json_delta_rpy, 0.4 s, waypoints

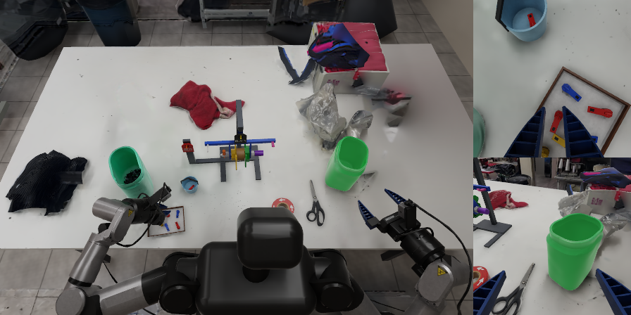R 244 -418 245, 90 35 -28, 37 -93 2, 102. L 283 334 57, 33 -37 -87, -75 -66 -1, 20. Camera -125 43 1157, 51 0 -86, -1 -100 -1

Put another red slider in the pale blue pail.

{"left": {"position": {"x": -16.0, "y": 14.9, "z": -5.1}, "rotation": {"roll": -0.3, "pitch": 0.1, "yaw": -3.9}}}
